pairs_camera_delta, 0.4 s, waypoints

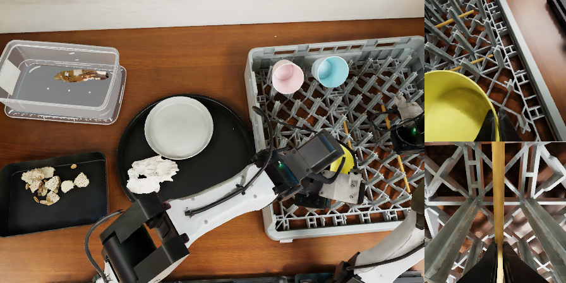R 468 21 885, 0 38 93, 100 -7 3, 6. L 257 105 764, 67 27 69, -19 96 -19, 6. Camera 894, -1 -36 -93

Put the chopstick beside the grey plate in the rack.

R: position x=+1 y=-3 z=-5 rotation rx=+0.7 ry=+0.8 rz=-0.2 grip=-6 | L: rotation rx=+0.3 ry=-0.1 rz=+0.1 grip=-6
